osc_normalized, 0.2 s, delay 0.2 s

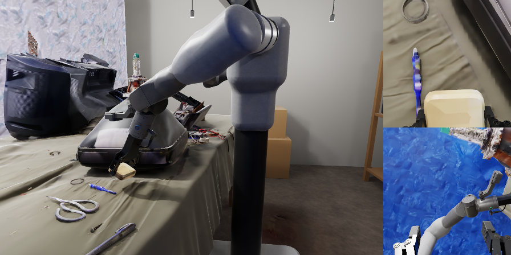R 294 -181 372, 42 89 16, 30 3 -95, 72. L 412 275 61, 45 -16 -88, -43 -90 -6, 65. Camera 102 1006 359, 12 -97 -21, -99 -12 0

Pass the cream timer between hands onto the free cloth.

[0.000, 0.000, 0.000, 0.000, 0.000, 0.000, -1.00, -0.115, 0.022, -0.044, 0.039, 0.148, 0.003, 0.34]
